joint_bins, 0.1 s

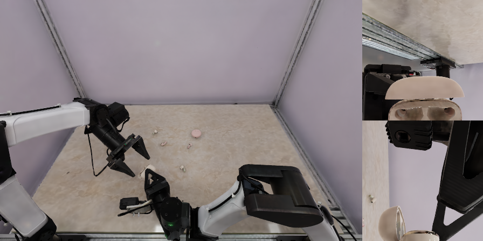R joints 86 128 64 65 57 -90, 171 101 146, 87 49 1, 0 -3 100, 23. L joints -30 97 74 -67 53 -91, 196 135 171, -40 -69 -61, 87 -49 -1, 72. Camera -153 -16 674, 75 2 -67, 1 -100 -2

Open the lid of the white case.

128 128 128 128 128 128 0 125 127 124 136 128 123 205
